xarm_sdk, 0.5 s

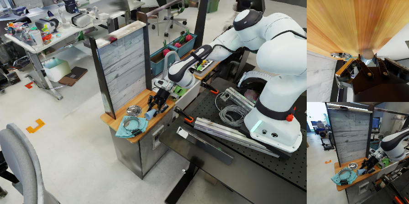R 521 140 24, 1 76 -65, -100 2 1, 44. Camera -13 716 898, 48 -53 -70, -74 -67 0
arm.set_servo_cartesian([520.9, 140.2, 24.3, 178.9, 49.3, -92.2])
arm.set_gripper_position(439)

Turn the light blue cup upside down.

arm.set_servo_cartesian([525.8, 138.4, 28.3, 179.3, 47.0, -90.7])
arm.set_gripper_position(629)
